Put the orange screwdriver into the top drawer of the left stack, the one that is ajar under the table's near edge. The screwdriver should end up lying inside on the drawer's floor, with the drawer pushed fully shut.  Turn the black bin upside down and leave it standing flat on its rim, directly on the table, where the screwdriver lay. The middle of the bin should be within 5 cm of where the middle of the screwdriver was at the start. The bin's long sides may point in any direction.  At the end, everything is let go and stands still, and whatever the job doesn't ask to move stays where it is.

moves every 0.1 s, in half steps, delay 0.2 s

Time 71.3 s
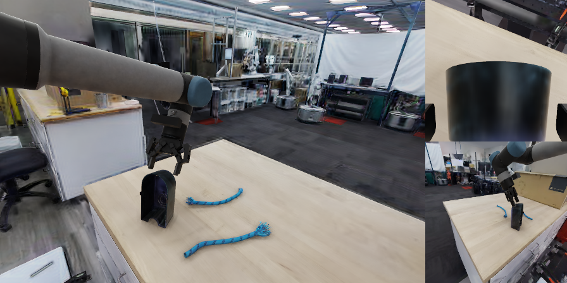C523 R465590392479580444406500535085

R503506510488500505500
R501506510488500505500
R501506508490500503500
R501506508490500503500
R501506508490500503500
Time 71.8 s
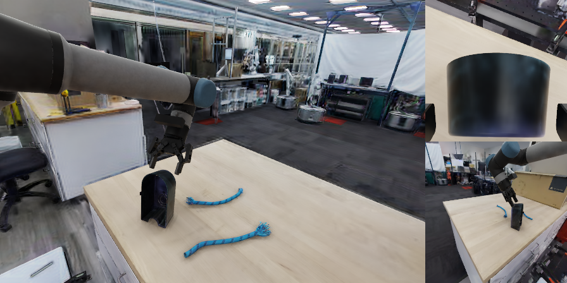C523 R465590393477576439406500535085

R501506508490500503500
R501506508490500505500
R503506508490500505500
R503506508490500505500
R503506508490500503500
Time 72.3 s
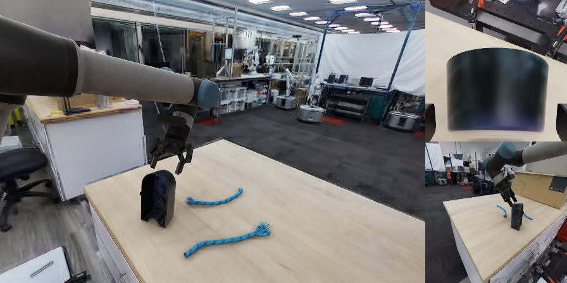C523 R466590394475572435406500535085

R501506508490500503500
R501506506492498503500
R499506506494498501500
R500504504
R500504502
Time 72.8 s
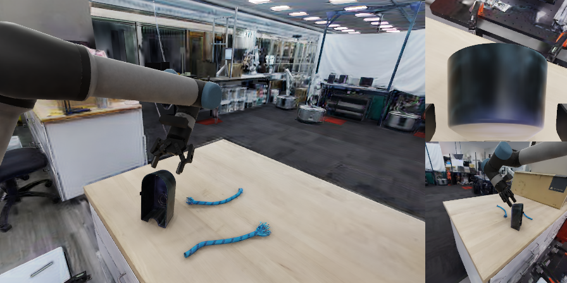C523 R466591395474569432406500535085

R500504502
R500504502
R500504502
hold
hold
hold
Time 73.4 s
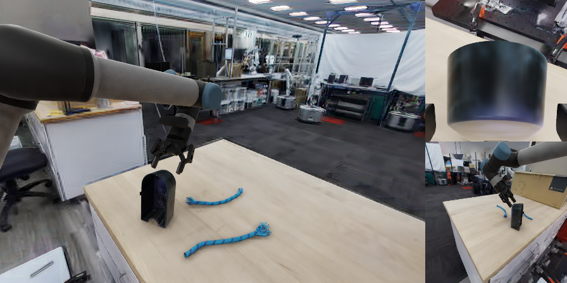C523 R466591395475568431406500535085

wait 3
R500512496498502502500
R499522494496502502500
R499530494494502503500
R499540492494502503500
R499544490
R497546490
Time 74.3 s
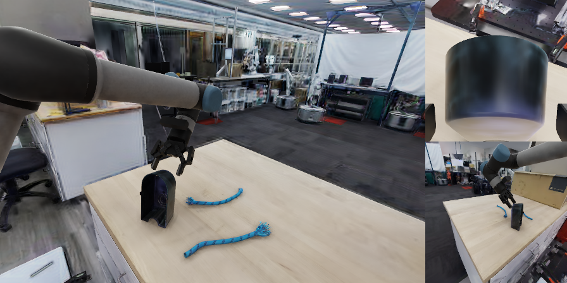C523 R466594395474567430406500535085

R497544490
R497542490
R499538490
R499536492
R499530492
